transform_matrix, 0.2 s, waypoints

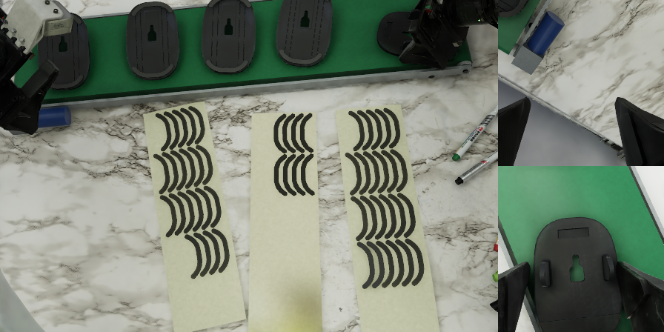R 563 -159 53, 27 78 -57, 95 -30 4, 87. L 383 404 160, 16 -19 -97, -71 -70 2, 86. Camera 4 0 852, 38 10 -92, 4 -99 -9
right matrix: 0.141 0.954 0.266 0.563 0.556 -0.298 0.776 -0.159 0.820 0.038 -0.572 0.053; gripper: 0.087
left matrix: 0.682 -0.713 0.163 0.383 -0.687 -0.701 -0.190 0.404 0.249 0.018 -0.968 0.160; gripper: 0.086

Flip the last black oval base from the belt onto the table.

right matrix: 0.122 0.950 0.288 0.567 0.554 -0.307 0.774 -0.162 0.824 0.065 -0.563 0.061
left matrix: 0.685 -0.710 0.164 0.383 -0.686 -0.704 -0.184 0.404 0.246 0.014 -0.969 0.160; gripper: 0.087
